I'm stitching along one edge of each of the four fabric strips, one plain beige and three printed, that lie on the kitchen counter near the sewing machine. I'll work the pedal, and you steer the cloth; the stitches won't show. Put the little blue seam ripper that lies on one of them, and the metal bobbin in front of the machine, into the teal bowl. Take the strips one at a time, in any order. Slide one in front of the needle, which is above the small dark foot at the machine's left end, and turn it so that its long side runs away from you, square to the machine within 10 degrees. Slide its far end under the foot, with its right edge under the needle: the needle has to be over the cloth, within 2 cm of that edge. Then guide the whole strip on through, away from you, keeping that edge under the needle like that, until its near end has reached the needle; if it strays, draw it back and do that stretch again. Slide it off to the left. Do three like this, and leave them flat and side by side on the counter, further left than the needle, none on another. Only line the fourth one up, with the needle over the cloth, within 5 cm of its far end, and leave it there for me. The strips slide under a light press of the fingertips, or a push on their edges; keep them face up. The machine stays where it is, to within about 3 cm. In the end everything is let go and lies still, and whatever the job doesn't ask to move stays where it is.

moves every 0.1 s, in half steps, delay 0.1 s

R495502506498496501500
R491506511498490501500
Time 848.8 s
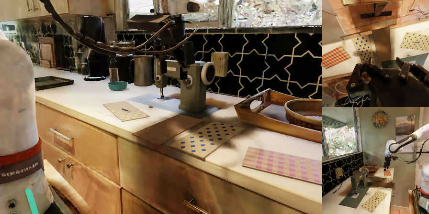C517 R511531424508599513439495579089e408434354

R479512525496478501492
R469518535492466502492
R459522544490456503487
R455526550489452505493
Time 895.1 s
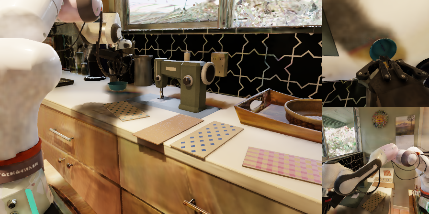C517 R440558578503596526415489552020e429475442

R502538499
R501534502
R501530504
R501526504
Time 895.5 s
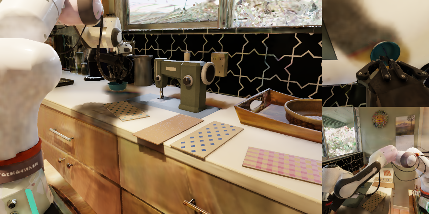C517 R440564577503597524415490552020e429477443

R501524504
R501518504
R501516502
R501516502
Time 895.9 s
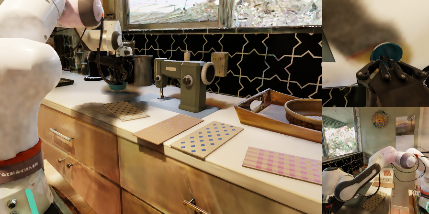C517 R440567577503597524415490552020e429479444

R501518502
R501518502
R501514502
R501510502
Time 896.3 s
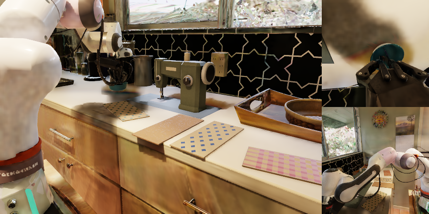C517 R440569577503597525415490552020e429480444

R501504502506500500514
R501502502506500500513
R501502498504500501513
R501500496502500501506
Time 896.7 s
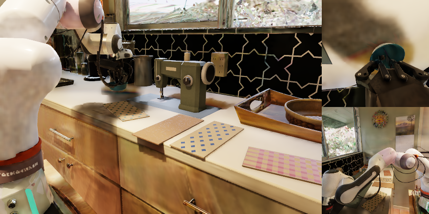C517 R440570578503596527415489551030e429480444

R500496494
R500492494
R500492494
R500492494
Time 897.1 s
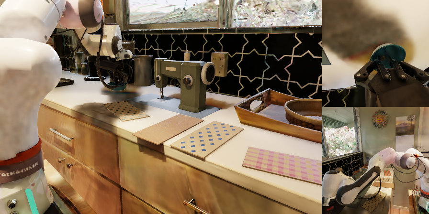C517 R440570578503596528415488551033e429479444

R501496496
hold
R498502499
R496504501
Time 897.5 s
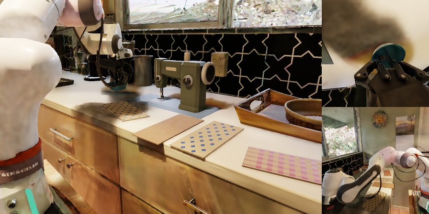C517 R440569577503596527415488552033e429478443

R494502502
R495502504
R497500503
hold
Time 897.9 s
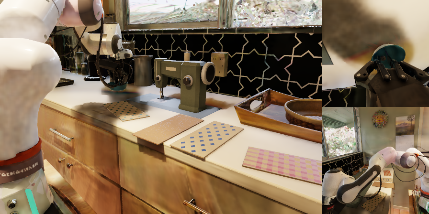C517 R440570577503596527415488552033e429478443

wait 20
R501488502
R501474502
R501444491498502499500
R503418476
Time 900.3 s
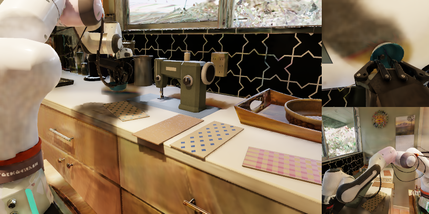C517 R440568578503596528415487551033e429478443

R509420441492502500493
R513428412488504502493
R518446388486506502500
R519466371484506503495
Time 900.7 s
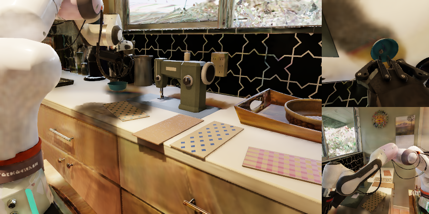C517 R442558576503596529416487552026e430472440

R517480359484506503495
R516486355486506502500
R515488353486506502495
R514486355488506502495
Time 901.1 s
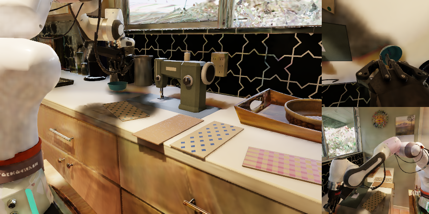C517 R445555563502597523417489555020e431461432

R515486359490506501500
R516486361492506500495
R516488361492506500495
R516488361492506500500
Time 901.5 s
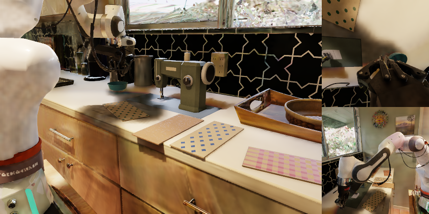C517 R448554547502598518419491558013e431452423

R517490363492506500500
R517490363492506500500
R517492365494506500500
R517492365494506502493
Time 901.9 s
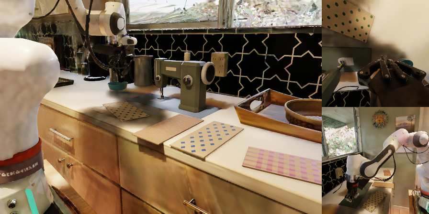C517 R451553532501599513421493561011e430445413

R515494366494506502493
R516494368494506502495
R516498369494506500500
R516500369494506500500
